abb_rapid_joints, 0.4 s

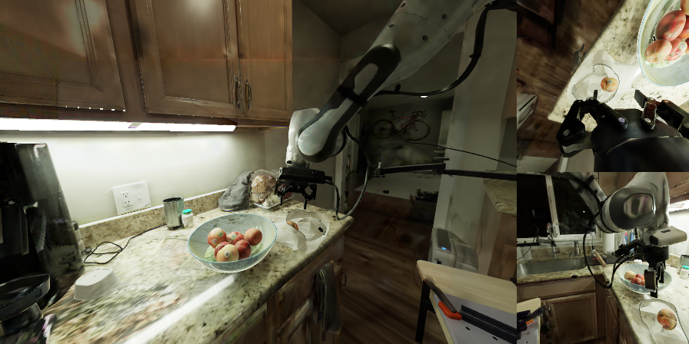R joints -14 4 -3 -135 -5 151 58, 528 -172 149, 16 -10 -98, 93 35 12, 83. Camera 324 394 397, 52 -84 -18, -85 -52 -5
MoveAbsJ [-14.5,3.6,-3.0,-135.4,-5.5,151.1,57.7], vmax, fine, tool0;
g_MoveTo 83.4;

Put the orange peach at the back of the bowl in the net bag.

MoveAbsJ [-8.9,5.7,-0.4,-126.6,-0.9,141.6,91.5], vmax, fine, tool0;
g_MoveTo 82.9;
